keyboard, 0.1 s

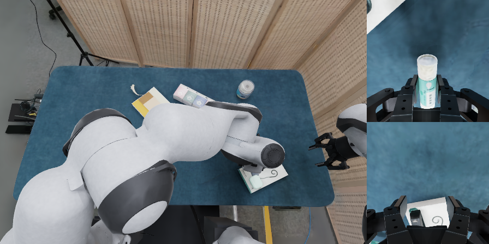R 544 726 159, -23 97 -5, 19 0 -98, 54. L 293 805 232, 11 92 37, -98 3 21, 22. Camera 858, 2 92 38, 100 -2 0

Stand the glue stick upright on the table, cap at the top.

L> x22
